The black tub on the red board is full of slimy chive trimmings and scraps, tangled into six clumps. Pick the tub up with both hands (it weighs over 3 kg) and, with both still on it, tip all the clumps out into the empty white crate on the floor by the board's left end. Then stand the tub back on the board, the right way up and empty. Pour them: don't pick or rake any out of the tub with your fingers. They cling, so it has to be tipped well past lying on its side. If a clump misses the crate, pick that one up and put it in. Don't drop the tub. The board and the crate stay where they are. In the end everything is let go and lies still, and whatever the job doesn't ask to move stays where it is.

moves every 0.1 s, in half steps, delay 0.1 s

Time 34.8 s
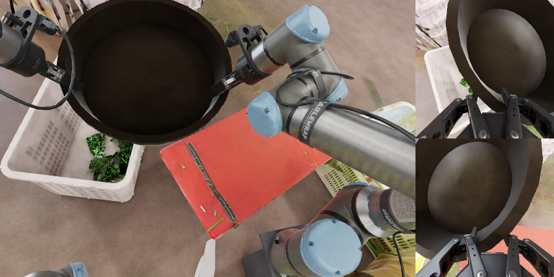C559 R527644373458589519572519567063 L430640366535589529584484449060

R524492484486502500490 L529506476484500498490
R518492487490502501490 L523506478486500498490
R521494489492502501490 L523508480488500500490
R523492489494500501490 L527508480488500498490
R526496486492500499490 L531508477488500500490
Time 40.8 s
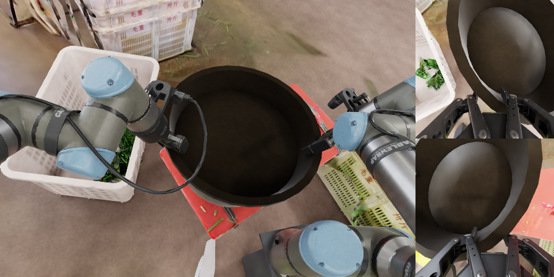C559 R595661339460592502572530563062 L498658332537592511584472454059

R502502498 L507512491
R500502498 L507512491
R500502498 L507510491
R500502498 L505510491
R500502498 L505510491
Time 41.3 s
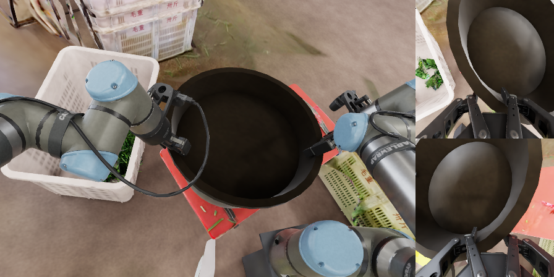C559 R596662339460592502572530563062 L499659331537592511584472454059

R500502498 L505510491
R500502498 L505512491
R498502498 L505510493
R498502498 L505510491
R498502498 L505510491
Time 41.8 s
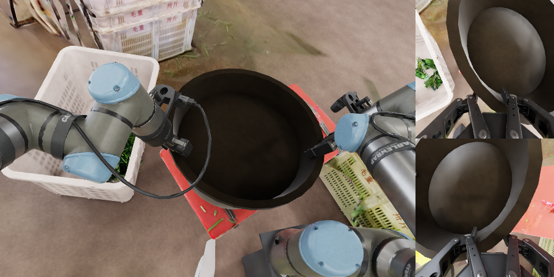C559 R597662338460592502572530563062 L500659331537592510584472454059

R500502498 L505510493
R500502498 L505510493
R500502498 L505510493
L505508491
R496502501 L503508492
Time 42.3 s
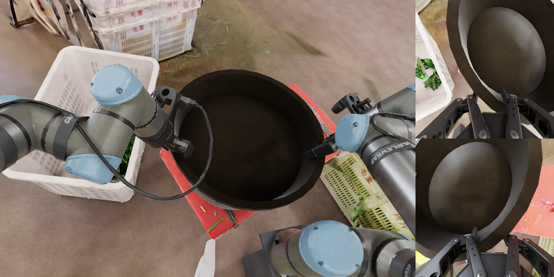C559 R598663338460592502572530563062 L501660331537592511584471454059

R494500501 L501508494
R494500501 L501506494
R494498501 L501506494
R494498501 L501506494
R494498501 L501506494
R494498501 L501506494
R494498501 L501506494
R496502501 L501510492
R496504503 L501514492
R496506503 L501516492
R496504503 L501516490498498500490
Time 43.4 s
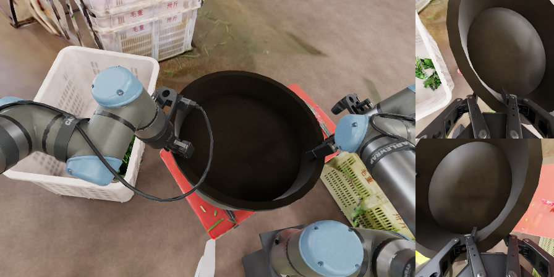C559 R598664338460592501572530563062 L501661331537592511584471454059

R496504503 L501516490
R496504503500500502490 L501516490
R496504503 L501512492
R496504503 L501514490
R496502503 L501514492498498500490
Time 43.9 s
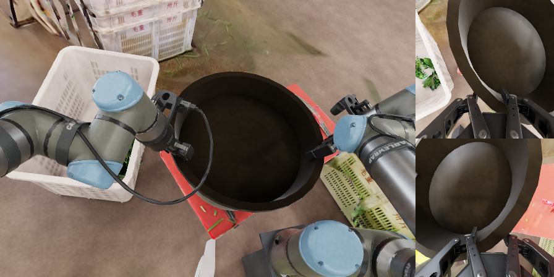C559 R598665338460592501572530563062 L501662330537592511584471455059

R496502503 L501514492
R496502503500500500490 L501514490
R496502503 L501512492
R496504503 L501512492
R496504501 L501512492
